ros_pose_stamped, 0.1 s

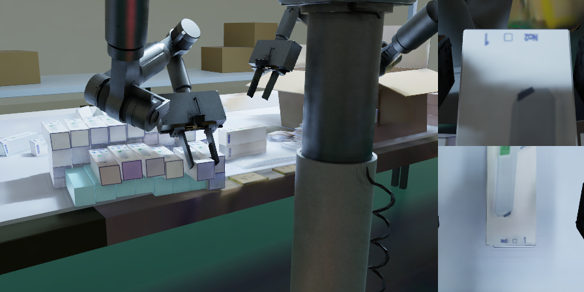R 488 -194 187, -1 47 -88, 100 1 0, 64. L 259 155 83, -62 9 -78, 15 99 -1, 55. Camera -590 691 370, 80 -55 -24, -56 -83 0
right_pose: {position: {x: 0.4884, y: -0.1940, z: 0.1873}, orientation: {x: -0.682, y: -0.691, z: -0.168, w: 0.172}}
right_gripper: {position: 0.0637}
left_pose: {position: {x: 0.2595, y: 0.1550, z: 0.0829}, orientation: {x: -0.071, y: -0.941, z: -0.022, w: 0.330}}
left_gripper: {position: 0.0546}

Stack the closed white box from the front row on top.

right_pose: {position: {x: 0.4872, y: -0.1928, z: 0.1854}, orientation: {x: -0.680, y: -0.693, z: -0.167, w: 0.173}}
right_gripper: {position: 0.0639}
left_pose: {position: {x: 0.2590, y: 0.1558, z: 0.0745}, orientation: {x: -0.070, y: -0.941, z: -0.023, w: 0.329}}
left_gripper: {position: 0.0342}
